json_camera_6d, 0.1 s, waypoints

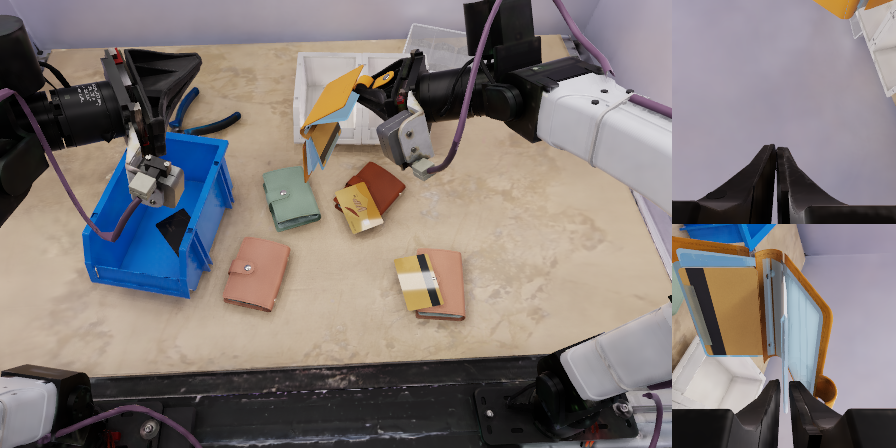R 33 -168 641, -91 4 41, -31 -71 -63, 6. L -161 -173 551, 86 -30 41, -23 48 85, 0. Camera 702, 0 -53 -85
{"right": {"position": [0.033, -0.168, 0.641], "rotation": [-0.263, 0.705, -0.659, -0.315, -0.708, -0.632], "gripper": 0.006}, "left": {"position": [-0.161, -0.173, 0.551], "rotation": [0.449, 0.825, -0.343, -0.234, 0.479, 0.846], "gripper": 0.000}}

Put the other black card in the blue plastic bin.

{"right": {"position": [0.043, -0.142, 0.632], "rotation": [-0.457, 0.542, -0.705, -0.497, -0.813, -0.302], "gripper": 0.000}, "left": {"position": [-0.161, -0.167, 0.558], "rotation": [0.431, 0.826, -0.363, -0.247, 0.495, 0.833], "gripper": 0.000}}
